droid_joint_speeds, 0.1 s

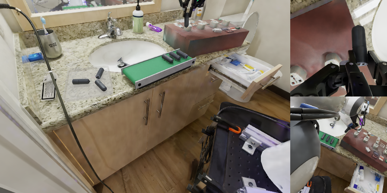R joints -61 9 21 -115 -9 132 24, 414 463 185, 13 7 -99, -48 88 0, 21. Camera -309 314 354, 65 30 -70, 45 -89 4

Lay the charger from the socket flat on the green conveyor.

[0.10, 0.21, 0.10, 0.31, 0.10, -0.62, -0.23, 1.00]
